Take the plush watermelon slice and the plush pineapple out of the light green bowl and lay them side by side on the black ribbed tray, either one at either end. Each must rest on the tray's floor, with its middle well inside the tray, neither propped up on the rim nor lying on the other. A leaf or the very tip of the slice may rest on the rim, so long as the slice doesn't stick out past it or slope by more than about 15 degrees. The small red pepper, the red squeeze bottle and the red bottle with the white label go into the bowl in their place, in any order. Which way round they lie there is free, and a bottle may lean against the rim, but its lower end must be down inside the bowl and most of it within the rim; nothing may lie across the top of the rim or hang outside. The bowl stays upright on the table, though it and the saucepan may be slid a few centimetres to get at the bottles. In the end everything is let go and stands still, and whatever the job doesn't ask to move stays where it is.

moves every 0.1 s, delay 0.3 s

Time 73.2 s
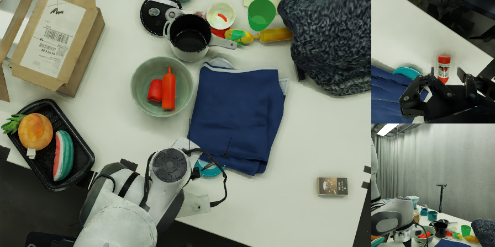C578 R491826284499600501402499482063e461670222

R503503506
R503502506
R503502505
R503503504
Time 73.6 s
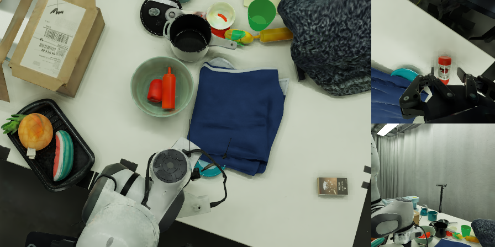C578 R491828283499600501402499482063e462671224

R502503502
R501502501
hold
hold
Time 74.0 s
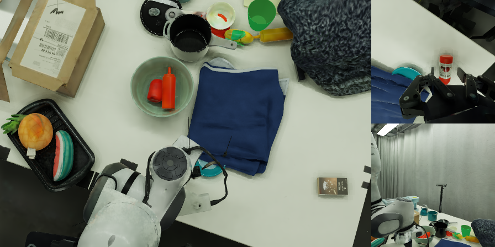C578 R491828285499600501402499482063e463671224

hold
R499498499
R499498499
R499498499
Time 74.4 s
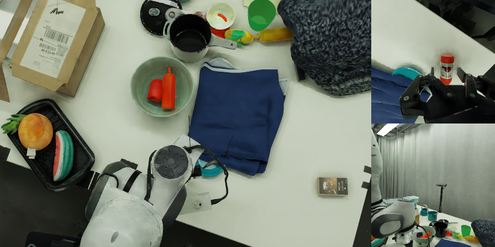C578 R492829285499600500402499483063e463671225

R499498499
R499498499
R499498499
R499498499500500499460
R499498499500500499460
R499498499500500499460
R499498499500500500460
R499498499500500500460
R499499499500500500469
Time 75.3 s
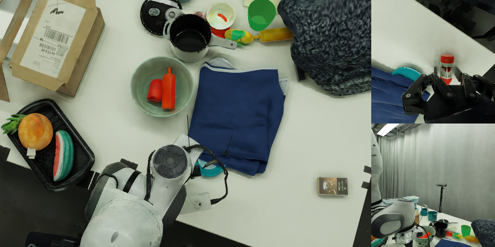C578 R492829285500600500402500483040e463671225

R499484501500500500471
R498470502500500500471
R497451514500500500471
R495437526
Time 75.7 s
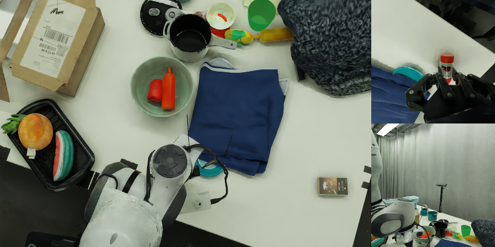C578 R492828285500600500402500483030e462671223

R491433542
R488435552
R488457541
R490479527
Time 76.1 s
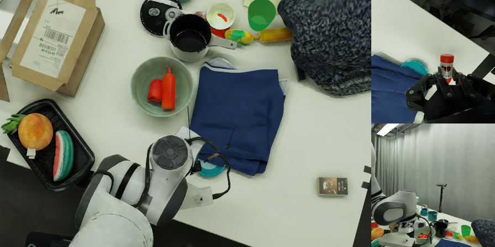C578 R492813289501600499402501482030e457668215

R493496514
R495504507
R496505506
R497505506
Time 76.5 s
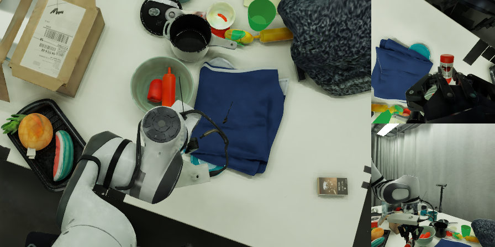C578 R490801298502600500402502482030e452667210

R499503505
R500501504
R501500502
hold
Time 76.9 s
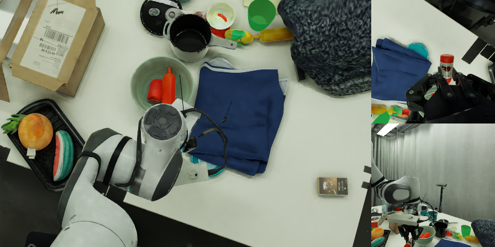C578 R489802299500600499401500483030e453667212

hold
hold
hold
hold
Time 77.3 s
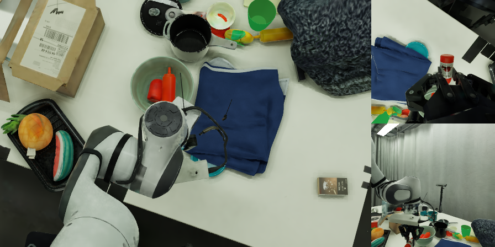C578 R489802300500600499401499483030e454667213

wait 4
R496499512
R492499526
R488499540
R486502548
R485505551
